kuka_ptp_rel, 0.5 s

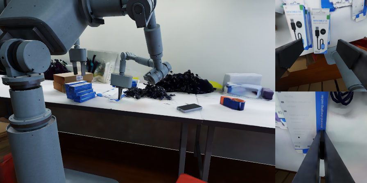R joints -13 85 -148 85 -148 91 56, 443 -100 16, 1 12 -99, 3 -99 -12, 0. L joints -12 82 -29 -112 -62 120 -67, 362 169 196, 1 0 -100, -33 -94 0, 80. Camera -647 -542 382, 93 26 -26, 27 -96 0

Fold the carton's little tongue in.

R: PTP_REL {A1 0.38, A2 0.21, A3 0.26, A4 -0.91, A5 0.17, A6 -0.28, A7 -0.55}
L: GRIP(80.4)
